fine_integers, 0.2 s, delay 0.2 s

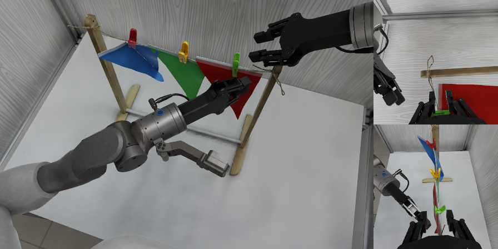R 468 4 512, -2 80 -60, 100 2 0, 34. L 442 7 426, 72 -70 4, 0 -5 -100, 20. Camera 134 23 897, 38 13 -92, 31 -95 0
46777,408,51182,-16452,-16839,-8164,3363,44152,695,42556,-7597,17098,-18022,1952

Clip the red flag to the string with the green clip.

47017,-1297,52771,-16516,-16806,-8250,3432,42992,1873,43381,-7586,17143,-18036,1963
